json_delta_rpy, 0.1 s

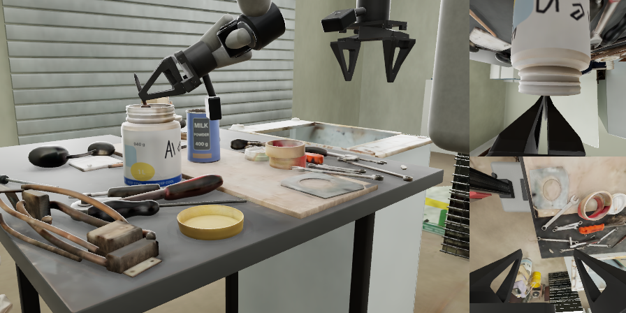R 298 -176 202, -1 0 -100, 100 2 -1, 89. L 501 172 170, 29 81 -52, -94 33 0, 6. Camera -194 450 221, 81 -55 -22, -56 -83 0

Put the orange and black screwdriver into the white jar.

{"right": {"grip": 0.98}, "left": {"position": {"x": 0.4, "y": -0.1, "z": -2.2}, "grip": 0.00}}
